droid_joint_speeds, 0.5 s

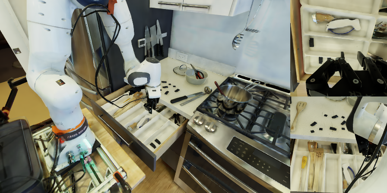R joints 4 20 -13 -148 25 168 52, 425 -99 11, 3 1 -100, 100 8 3, 38. Camera -77 -525 638, 56 55 -62, 69 -72 -1

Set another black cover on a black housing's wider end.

[0.40, 0.10, 0.04, 0.46, -0.26, -0.35, 0.39, 0.56]
